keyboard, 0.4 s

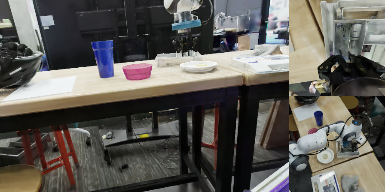R 216 142 1074, 7 100 1, -99 7 15, 27. Camera 173, -3 32 95, 100 8 0

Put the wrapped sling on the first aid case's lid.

> r6 x9
